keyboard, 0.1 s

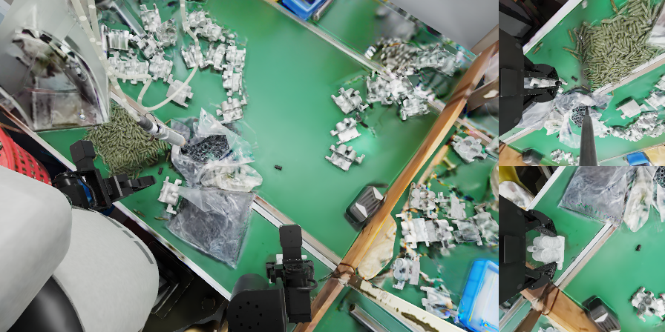R 109 829 -112, 8 99 10, 99 -8 6, 66. L -290 838 118, 37 89 27, 86 -44 27, 11. Camera 915, 0 98 20, 100 0 0

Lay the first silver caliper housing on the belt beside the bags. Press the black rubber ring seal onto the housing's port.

R> a4 r11 w20 i5 e3 l1 x42 L> d12 r6 i4 e4 l3 x11
